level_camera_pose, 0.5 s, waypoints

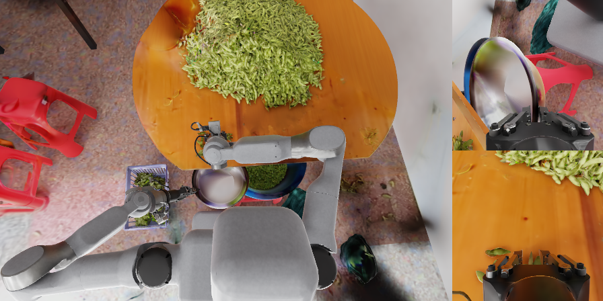R -66 1101 445, -8 82 57, 99 1 13, 27. L -145 1176 196, 64 71 28, -64 70 -32, 11. Camera 1117, -1 95 31, 100 1 0
R483775361492582557599501513027 L464794299564571528436570468011

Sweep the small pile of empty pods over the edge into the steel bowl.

R486776341492582556599500514026 L464794299564571528436570468000
